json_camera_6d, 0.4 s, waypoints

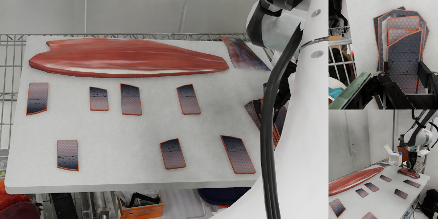R 281 20 1067, -12 76 64, -99 -3 -15, 47. Camera 744, 13 -75 -64
{"arm": {"position": [0.281, 0.020, 1.067], "rotation": [0.096, 0.649, -0.755, -0.988, -0.031, -0.153], "gripper": 0.047}}

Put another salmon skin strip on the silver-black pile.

{"arm": {"position": [0.280, 0.020, 1.069], "rotation": [0.099, 0.657, -0.747, -0.987, -0.029, -0.157], "gripper": 0.006}}
